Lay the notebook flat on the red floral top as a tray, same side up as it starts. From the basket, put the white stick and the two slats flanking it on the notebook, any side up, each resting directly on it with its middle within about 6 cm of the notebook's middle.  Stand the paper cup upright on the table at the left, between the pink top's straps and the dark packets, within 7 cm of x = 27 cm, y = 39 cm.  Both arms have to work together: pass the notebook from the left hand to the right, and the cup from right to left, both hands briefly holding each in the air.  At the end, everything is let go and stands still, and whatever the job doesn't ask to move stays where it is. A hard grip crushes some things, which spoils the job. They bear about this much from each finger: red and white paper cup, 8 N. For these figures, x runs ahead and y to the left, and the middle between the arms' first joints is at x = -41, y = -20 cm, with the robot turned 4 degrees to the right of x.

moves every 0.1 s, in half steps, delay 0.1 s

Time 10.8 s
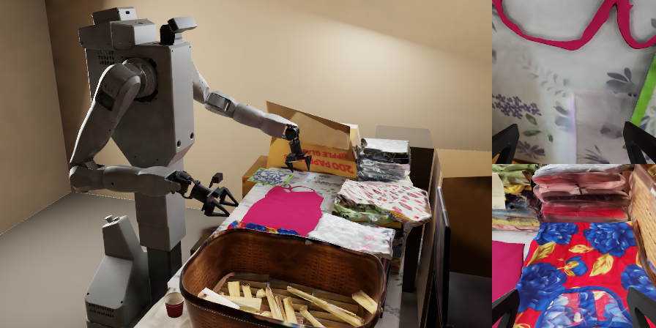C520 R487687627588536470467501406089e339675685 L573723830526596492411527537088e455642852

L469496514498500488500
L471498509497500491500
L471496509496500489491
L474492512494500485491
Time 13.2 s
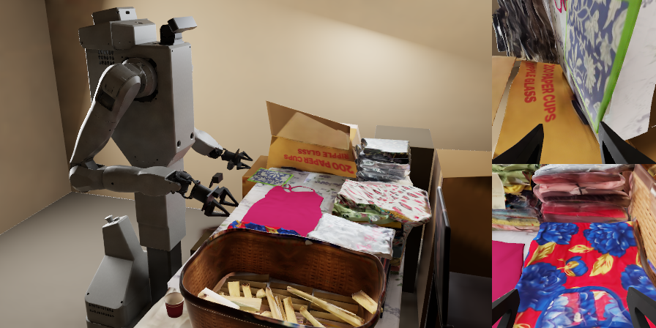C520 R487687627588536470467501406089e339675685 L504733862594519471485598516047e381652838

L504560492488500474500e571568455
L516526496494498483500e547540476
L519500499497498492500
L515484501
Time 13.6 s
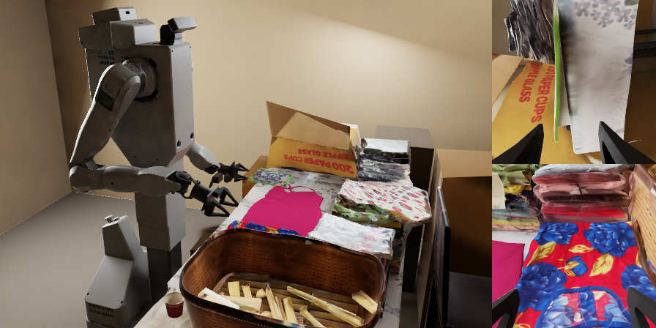C520 R487687627588536470467501406089e339675685 L503743859595508470494599510047e388662831

L510486503
L508488505
L510486505
L510490503
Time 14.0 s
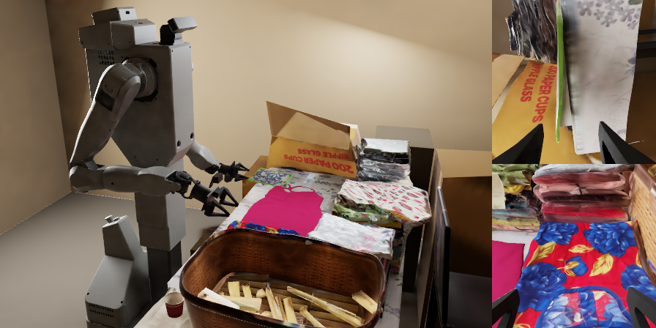C520 R487687627588536470467501406089e339675685 L503742860595508470495599511047e388662831

L507494502
L504496499
hold
hold
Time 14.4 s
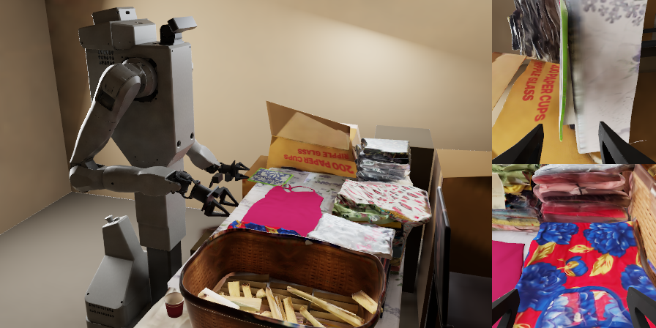C520 R487687627588536470467501406089e339675685 L504741860595508470496599511047e389662831

hold
hold
L514500497
L525500493
L546498487500500500491
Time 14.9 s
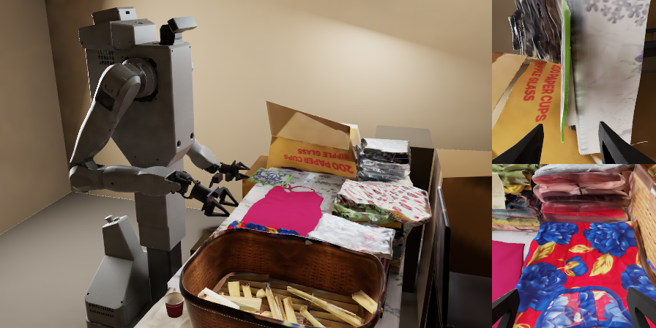C520 R487687627588536470467501406089e339675685 L505741860595507470496599511047e389662831

L560498484500500500491
L556496485499502498492
L546496487
L521502494e514512491
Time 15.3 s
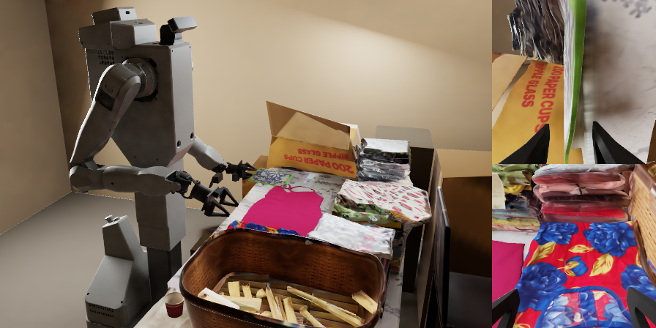C520 R487687627588536470467501406089e339675685 L516739858595505470498599510035e395665830

L505506496e503508490
L495506498501500502466
L493508498501498502466
L495506498500498500480
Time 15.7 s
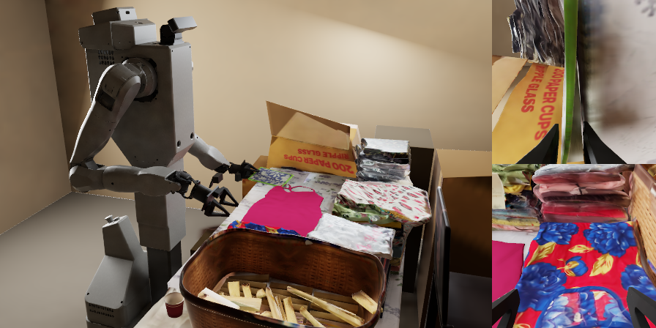C520 R487687627588536470467501406089e339675685 L518739857595506469498599511018e397666830

L494506500499498503484
L495506498499500503484
L496506500501500502484
L498504501
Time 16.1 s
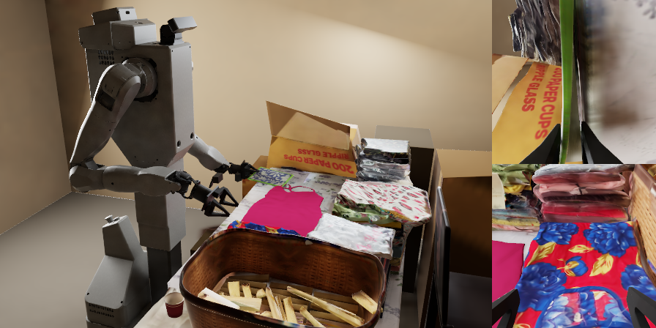C520 R487687627588536470467501406089e339675685 L518739857595505470498599510018e396666829

L498504501
hold
L498504501
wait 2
L498490501
L496476501
L490442502
L485412501
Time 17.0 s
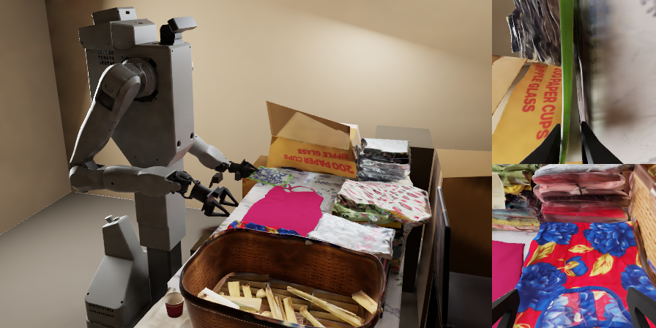C520 R487687627588536470467501406089e339675685 L517737857595509470494599512017e392663830

L487394488496502495490
L492394473495504493490
L500416438495506493490e447494471
Re496500489 L506432412493506494490e455508455
